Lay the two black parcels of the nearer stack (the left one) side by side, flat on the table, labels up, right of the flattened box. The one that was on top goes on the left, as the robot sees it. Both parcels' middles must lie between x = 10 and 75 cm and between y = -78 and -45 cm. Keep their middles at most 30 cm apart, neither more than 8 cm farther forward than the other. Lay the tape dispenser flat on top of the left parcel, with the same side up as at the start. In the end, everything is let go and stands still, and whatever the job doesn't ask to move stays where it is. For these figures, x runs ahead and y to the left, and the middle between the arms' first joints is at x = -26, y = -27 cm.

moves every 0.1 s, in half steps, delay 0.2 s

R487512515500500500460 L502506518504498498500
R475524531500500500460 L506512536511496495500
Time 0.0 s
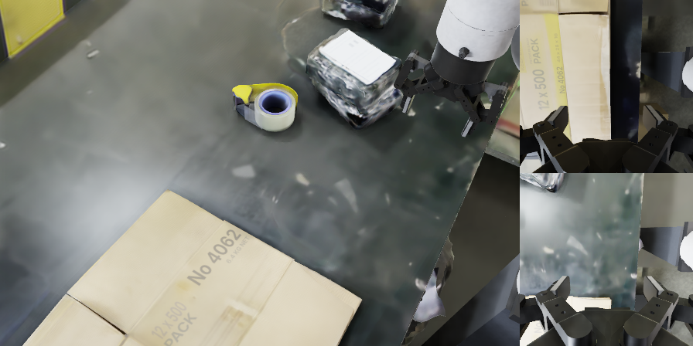C557 R568646367501600501586499448085e667561307 L482646229499600500584501445085e581562166

R455546559500500500461 L508522567517496490500
R445554574500498500471 L511528581521494488500
R438560581500498500481 L510530596524492487500
R435558581500498500491 L511530599526492487500
R435558584 L511530601526492487500
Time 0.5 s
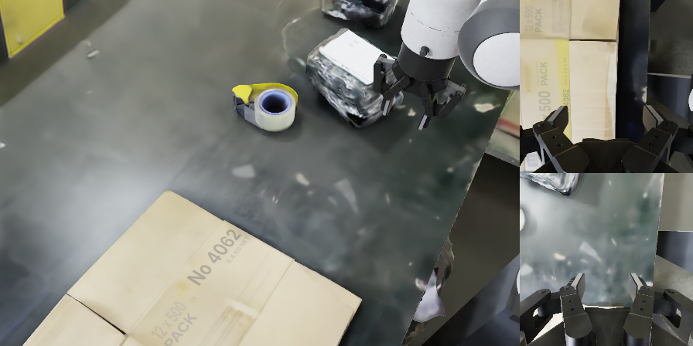C557 R560654377501600501586500449051e656556314 L484650241505599510585501448085e576559167

R436560582 L510532600526492487500
R436560582 L511530601526492487500
R435560581 L511530601528492485500
R435558581497498500500 L511530601528492485500
R435560581 L510532603528492488500
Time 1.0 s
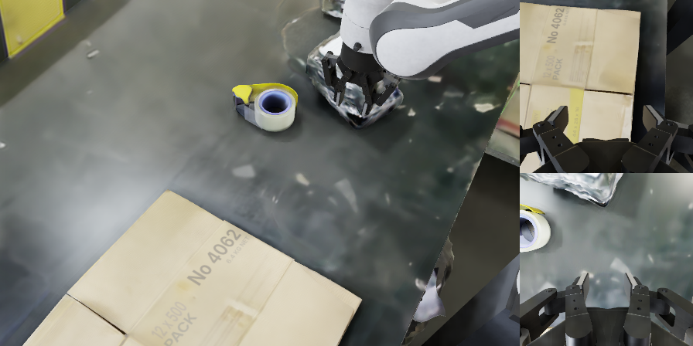C557 R542672400501600501586500449042e625555335 L488659269515592536590502456085e560554175

R434560583 L510530603528490488500
R434560583 L510530603526490487500
R439556575 L507526591524492487500
R443552570499498502500 L504524581521494491500
R458534549 L503516554516496494500
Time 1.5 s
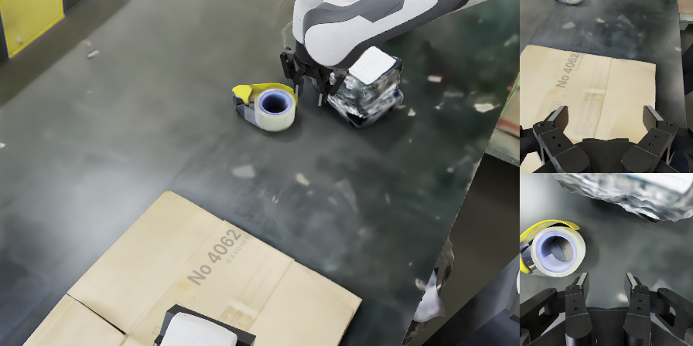C557 R525688421500600500587500450042e603565352 L491666294522578558593501464085e546553188

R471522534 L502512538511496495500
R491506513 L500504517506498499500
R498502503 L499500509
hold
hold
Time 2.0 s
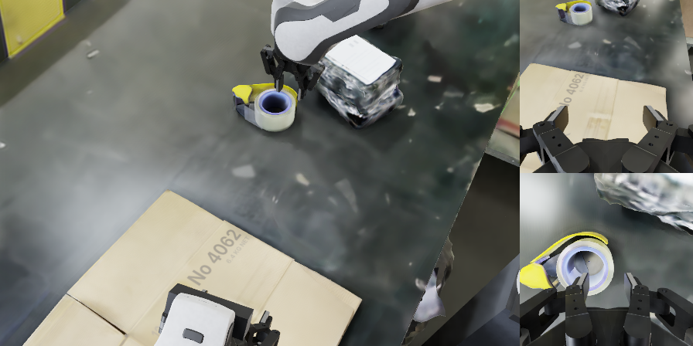C557 R518695430500600500587500451042e594574360 L492670305523571566594500467085e541555198

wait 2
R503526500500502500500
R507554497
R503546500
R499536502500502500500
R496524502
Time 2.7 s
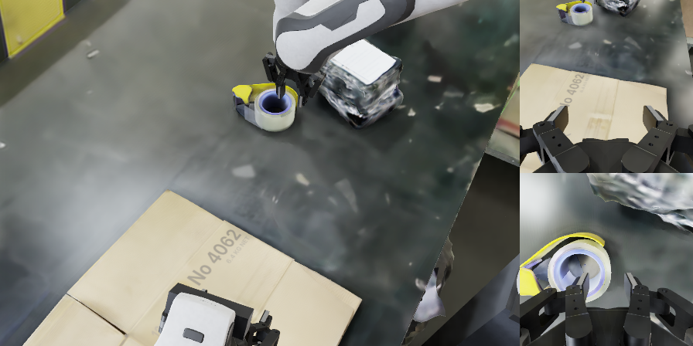C557 R519702430500600500587500450042e592576361 L492670305523571567594500467085e541555198

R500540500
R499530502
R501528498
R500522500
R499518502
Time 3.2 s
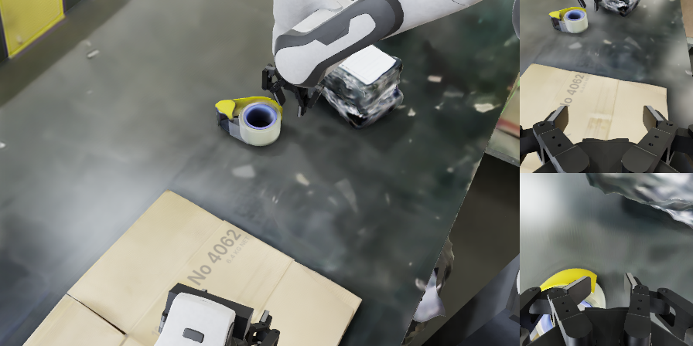C557 R519709430500600499586499449042e589580363 L492670305523571567594500467085e541555198

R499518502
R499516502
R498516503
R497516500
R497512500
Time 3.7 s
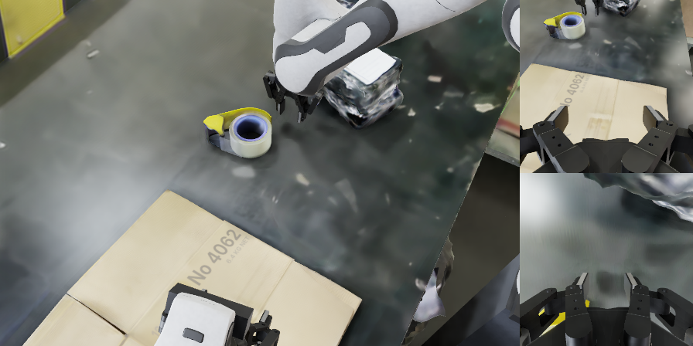C557 R519713430500600499586499449042e588582364 L492670305523571567594500467085e541555198

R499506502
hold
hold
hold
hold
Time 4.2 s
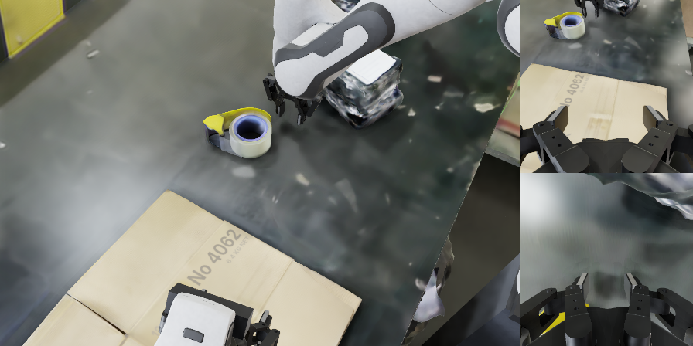C557 R519715430500600499586500449042e588582365 L492670305523571567594500467085e541555198

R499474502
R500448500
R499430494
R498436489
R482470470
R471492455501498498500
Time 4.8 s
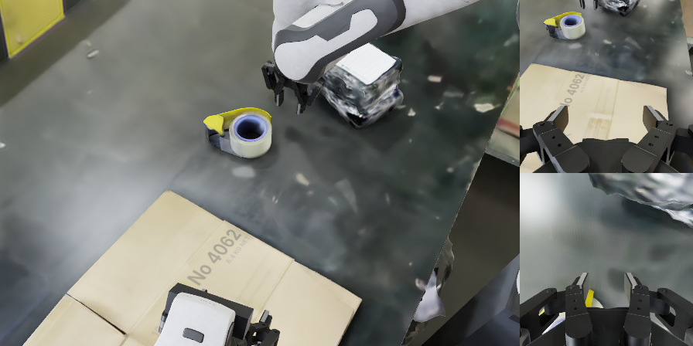C557 R518705430499600499586500449042e590578362 L492670305523571567594500467085e541555198

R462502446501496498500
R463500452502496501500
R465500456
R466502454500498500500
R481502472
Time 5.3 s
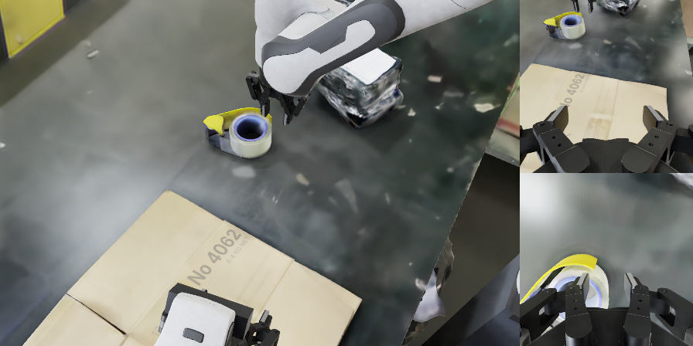C557 R509702418499600499588500452042e589577358 L492670305523571567594500467085e541555198

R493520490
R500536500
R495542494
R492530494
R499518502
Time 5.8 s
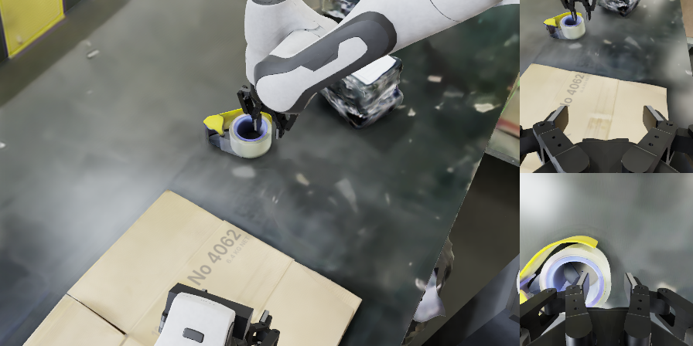C557 R505707412500600499588500453042e586578357 L492670305523571567594500467085e541555198

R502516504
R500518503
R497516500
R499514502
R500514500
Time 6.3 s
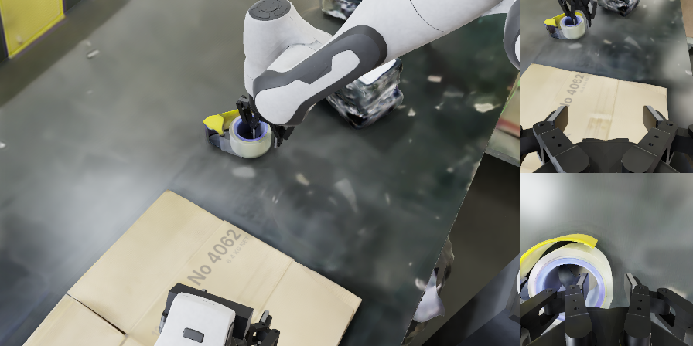C557 R505713412500600499588500453042e584581358 L492670305523571567594500467085e541555198

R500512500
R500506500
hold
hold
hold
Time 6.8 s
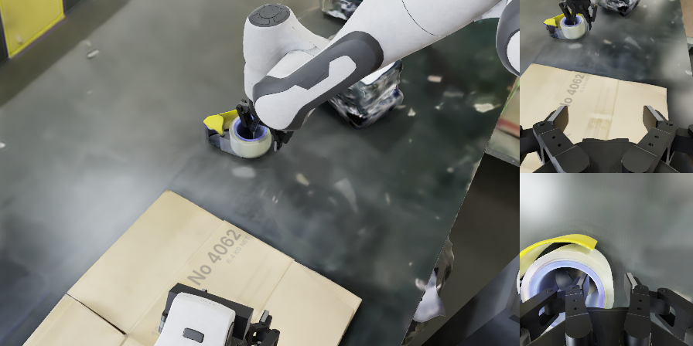C557 R505716412500600499588500453042e583583358 L492670305523571567594500467085e541555198

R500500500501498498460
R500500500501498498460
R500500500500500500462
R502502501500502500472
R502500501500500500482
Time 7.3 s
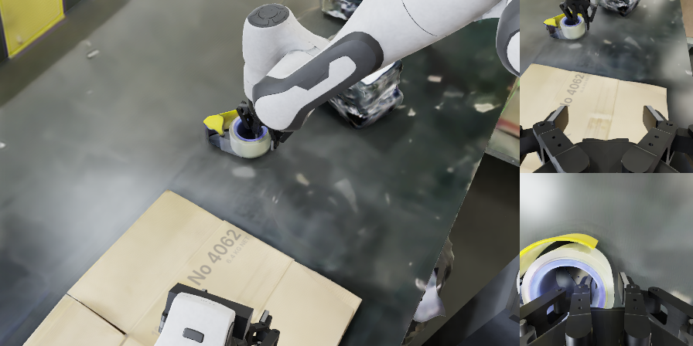C557 R505715412500600500588500453028e583583358 L492670305523571567594500467085e541555198

R502498501500500500484
R496476509500500500484
R493456517500500500484
R481460538
R471484551
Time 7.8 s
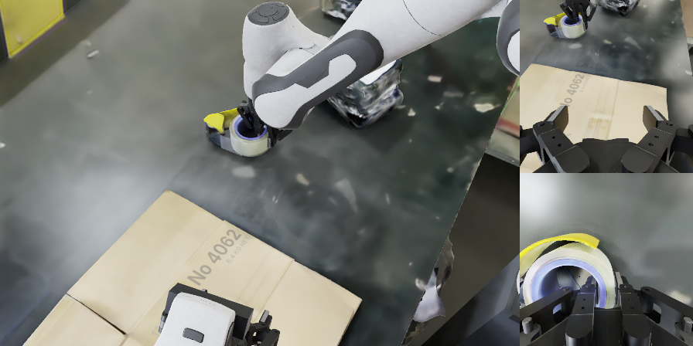C557 R504713413500600500588500453017e583583359 L492670305523571567594500467085e541555198

R466508562
R465506559
R477494533
R481492526
R481498526
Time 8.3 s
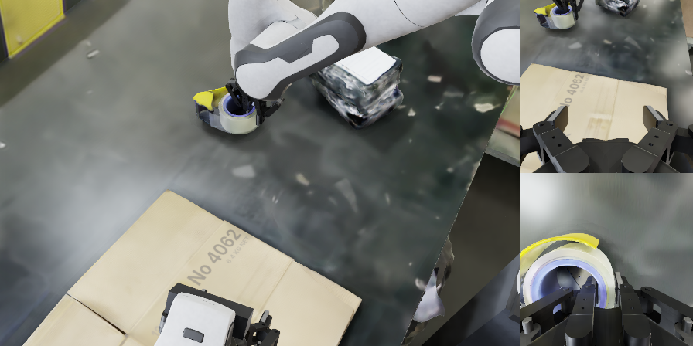C557 R498711425500600500588500453017e581589363 L492670305523571567594500467085e541555198

R477500535
R484498526
R490504510
R493510503
R494516505
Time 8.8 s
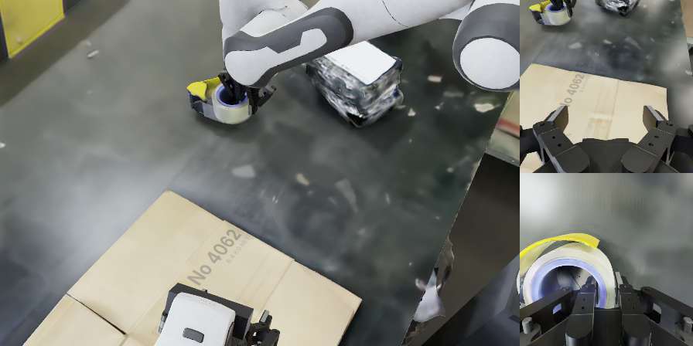C557 R494711432500600500588500453017e578595367 L492670305523571567594500467085e541555198

R493514507
R493508507
R495508504
R494510501
R497508500
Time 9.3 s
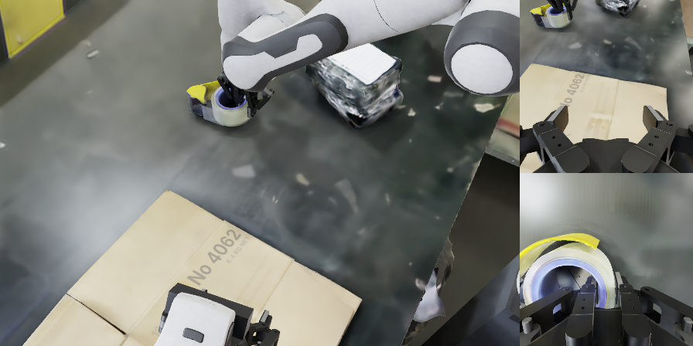C557 R494714433500600500588500453017e577598368 L492670305523571567594500467085e541555198

R496502499
R496502499
R496502499
R496502499
R496502499
R496502499
R496502499
R497502500
R497502500
R497502500
R497502500
R497502500
R497502500
R497502500502500501526
R497502500502500501526
R497502500502500501525
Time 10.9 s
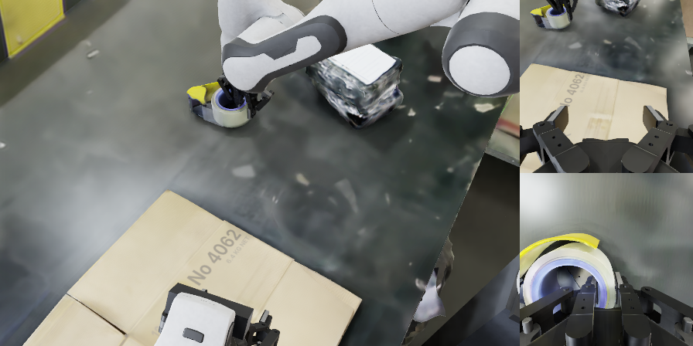C557 R493715433500600499588500453017e577599368 L492670305523571567594500467085e541555198

R501498498498500499516
R502494501498500499506
R503496500
hold
hold
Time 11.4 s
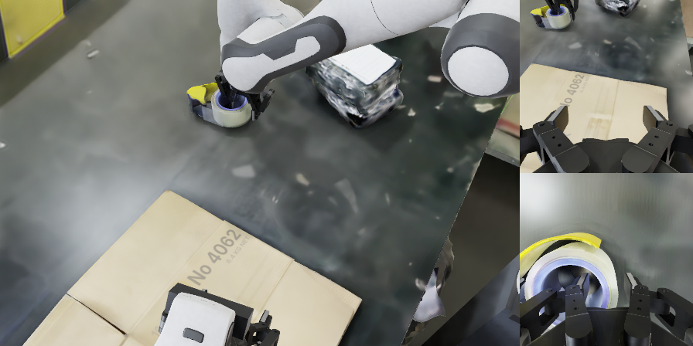C557 R493715434500600499588500453042e577599368 L492670305523571567594500467085e541555198

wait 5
R500498500
R500474500 L506504519
R500450500 L514506539
R500412500 L527512573500498500500
R503394500 L531514591
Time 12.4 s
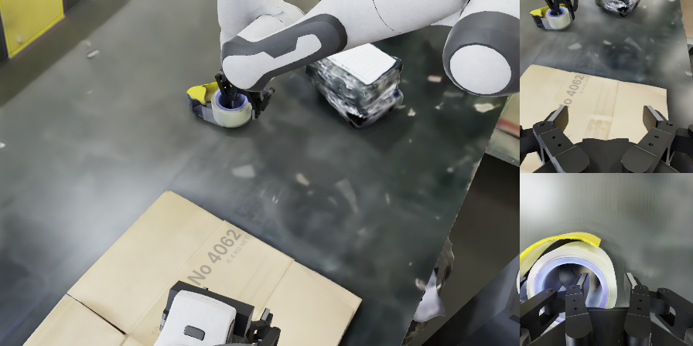C557 R493713433500600499588500453042e578597368 L493670307523571567594500467085e540555200

R521388508 L535516603500496500500
R543394516500504500500 L532518606
R577428530498514503500 L533516605500496500500
R597452537494524505500 L535516606
R609476541493524507500 L534514608500496500500
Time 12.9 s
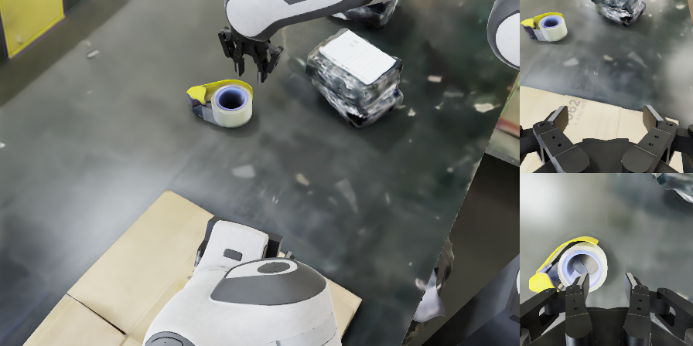C557 R499685436499600499587500450042e586584364 L502674332522571567595500468085e537560215

R606480541494522508500 L534516608500494500500
R605484538494522508500 L534516608
R606484541494522508500 L534516608
R605482543493522507500 L531514608500496500500
R605480543494522505500 L531514608
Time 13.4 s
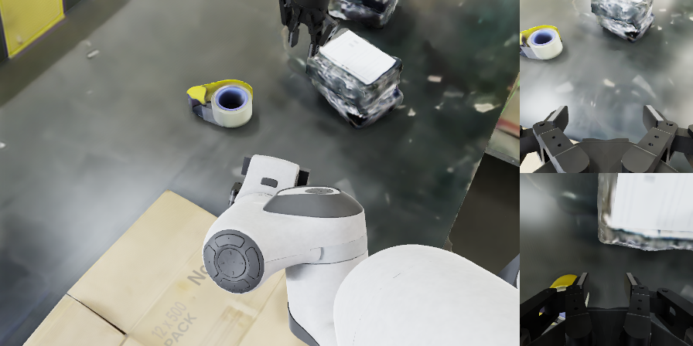C557 R527678447493600494574501432042e601572364 L512679359520571568596500471085e536571234

R606482541494520505500 L535514609
R606482541494520508500 L534514608500496500500
R598484538494520508500 L525514599
R591482538495520507500 L527512590
R561488524496514502500 L518506564
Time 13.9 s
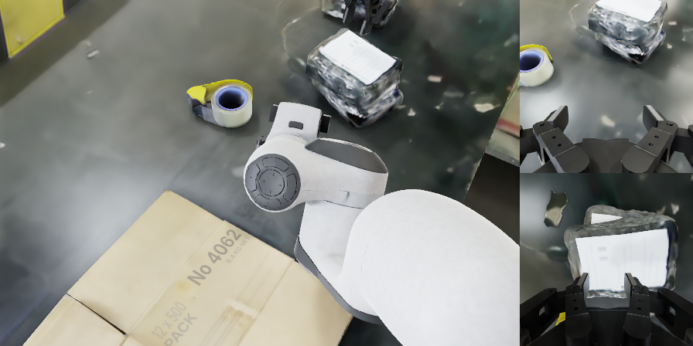C557 R556673459485598490558501419042e612567364 L522683386519571568596500474085e539586250

R540492516496508502500 L509502543
R511498505 L498500516
L498496506
hold
hold
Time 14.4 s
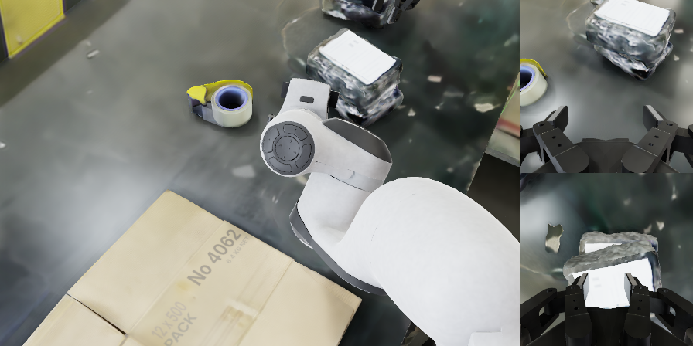C557 R568671464482598489550500414042e616566365 L526685398518571568597500474085e542597257

hold
hold
hold
hold
hold
hold
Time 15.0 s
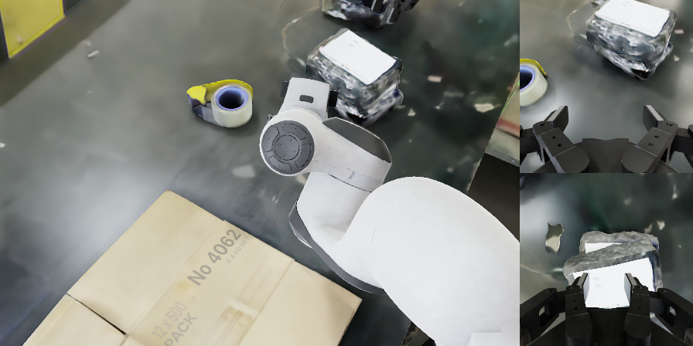C557 R568671464482598489550500414042e616566365 L526685398518571568597500474085e542597257

hold
R515522506496500509540
R530546509490500517540
R544562514487498522540
R536556511488498523530
R521550508488498523521
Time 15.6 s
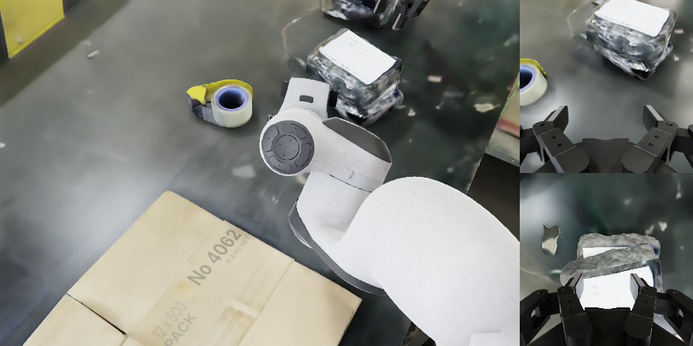C557 R571675465476596486550500413055e617568368 L526685398518571568597500474085e542597257

R523554506487498522511
R514564508492498514500
R504564505
R492564497
R492564494
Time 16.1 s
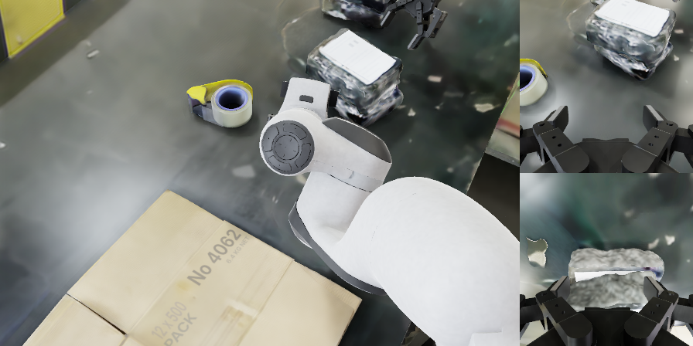C557 R579693468459588476551500414085e619577380 L526685398518571568597500474085e542597257

R497566498
R496566499
R491562499
R490562497
R477536488
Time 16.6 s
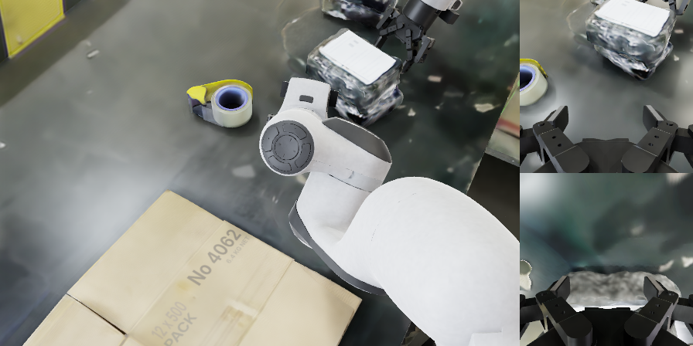C557 R578710466459588476551500414085e617583386 L526685398518571568597500474085e542597257

R466510483500496500500
R454492482500488500500
R454494482501482498500
R453500479498480499500
R452502478498480499500
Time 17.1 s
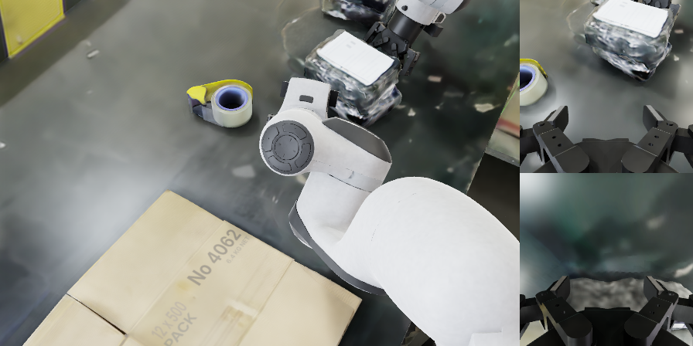C557 R570716463461588474556501417085e613587388 L526685398518571568597500474085e542597257

R450500477497480500500
R453500476500480500500
R455500473500480500500
R456500471500478500500
R455500470497478500500
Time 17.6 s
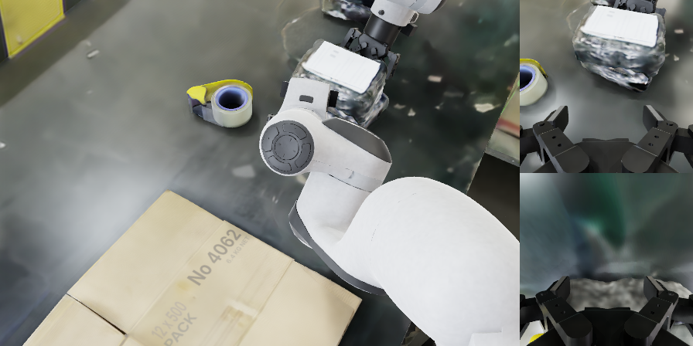C557 R558717458466588468570500428085e609589387 L526685398518571568597500474085e542597257

R458500470497480500500
R460500469500480500500
R461498465500480500500
R464500464498482499500
R468500470498484499500
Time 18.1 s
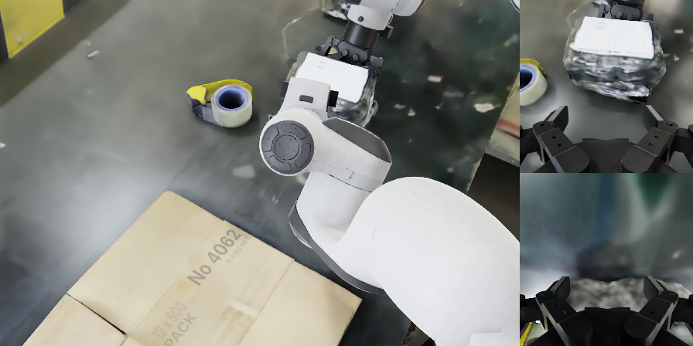C557 R548717451472588462582501443085e605591386 L526685398518571568597500474085e542597257

R480500480500490500500
R487500484
R502492501
R512486518
R511460523504490498500
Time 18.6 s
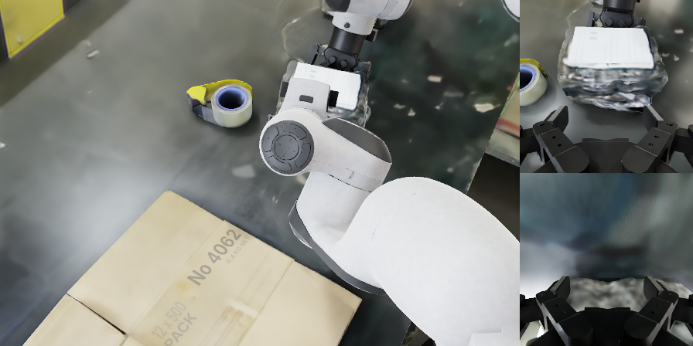C557 R542717446476588460587500450085e602591385 L526685398518571568597500474085e542597257

R504444518508480496500
R489432505509476494500
R489432502512476494500
R495436507512478494500
R497434505512478494500
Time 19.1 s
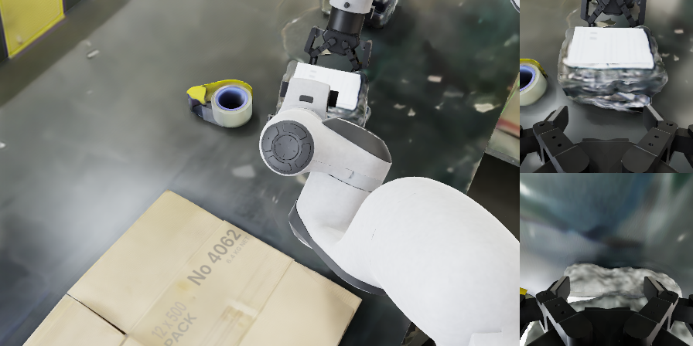C557 R542705450484591462593501462085e602588383 L526685398518571568597500474085e542597257

R499462502506486495500
R501490498
R506510499
R502504501
R500496500
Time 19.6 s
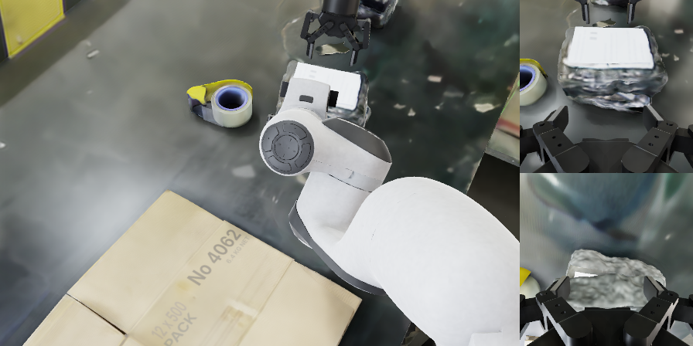C557 R541694451491594466597500474085e602584379 L526685398518571568597500474085e542597257

R500496500
hold
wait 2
R503502502 L512512514500496500500
R505504503 L526522526
R503504502 L523520523
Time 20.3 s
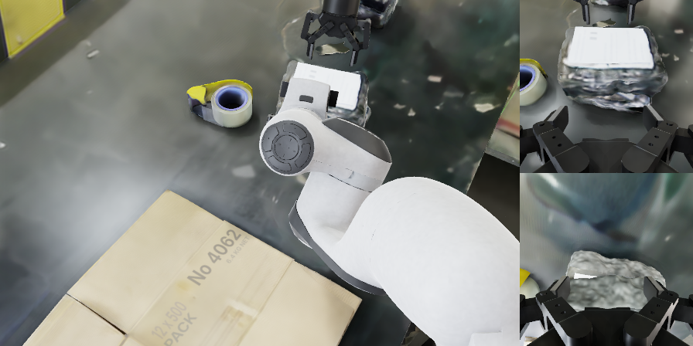C557 R541695451491594467597500474085e602584379 L526685398518571568597500474085e543597257

R502506504 L512522518
R501506506502498501500 L501522516
R503506507 L506528519
R502504504 L508520513
R500504503 L503510510
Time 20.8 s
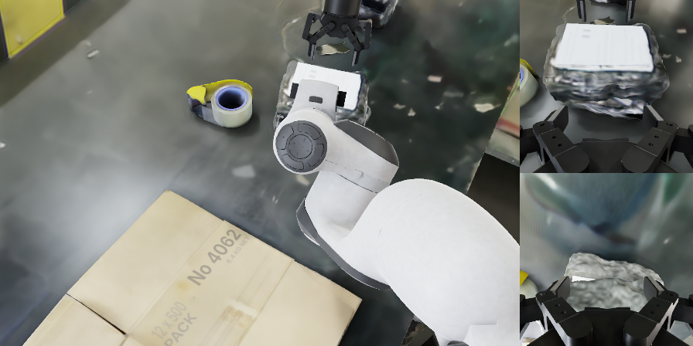C557 R542696452491594467597500475085e602584379 L530691403517571568597500476085e544603260

R500504503 L500510507
R499504504 L500518507
R499504504 L500520507
R499504504 L501512508
R500504503500498500500 L501512508
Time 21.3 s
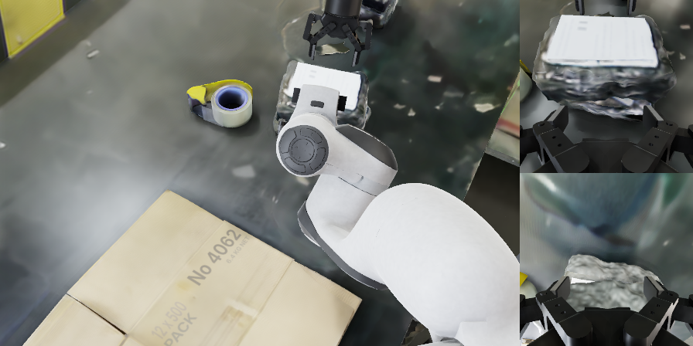C557 R543696453491594467597500475085e602584380 L531695404517571568597500476085e545608262

R500502503 L501514506
L499508504
hold
hold
hold
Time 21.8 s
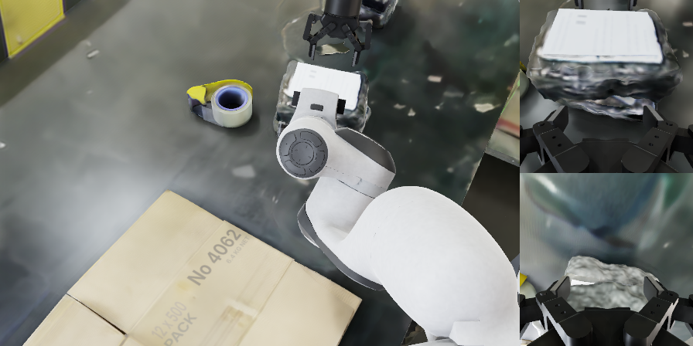C557 R543697453491594467597500476085e602585380 L531697405517571568597500476085e545611263

hold
R496504488 L504506515
R493510475 L507510527
R493508465 L509508536
R493500465 L509502536
R496494478 L505496523
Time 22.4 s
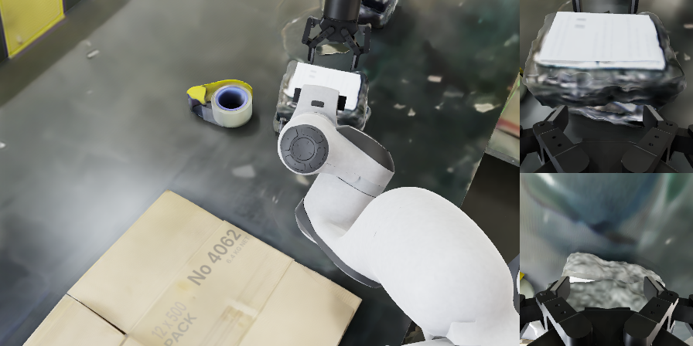C557 R542698451492594466597500476085e602584379 L532698408517571568597500476085e545614264

R497496483 L501494516
R497490483 L501482508
R497478483 L501470508
R498458482 L503450507
R500446480 L504438505
